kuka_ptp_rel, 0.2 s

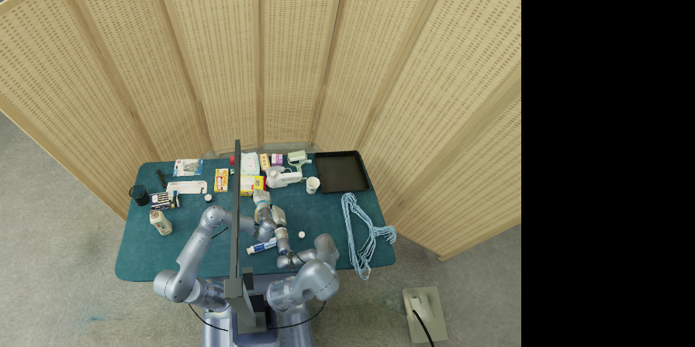R joints 41 -118 11 -73 -49 78 1, 425 -45 78, 35 91 -21, 93 -36 0, 49, tips -12 91 133, -20 134 150, -25 79 87, -35 84 69, -49 88 54. L joints -113 -104 -36 -71 -39 82 84, 427 -51 156, 3 4 -100, 100 -1 3, 38, tips -13 83 134, -2 116 159, 12 71 99, 28 78 86, 43 81 74. Camera -168 -49 1384, 54 0 -84, -3 -100 -2

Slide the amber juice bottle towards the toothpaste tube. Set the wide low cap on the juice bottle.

R: GRIP(0.0)
L: PTP_REL {A1 5.55, A2 5.13, A3 3.16, A4 -9.54, A5 5.36, A6 -7.26, A7 1.79}
L: GRIP(33.7)
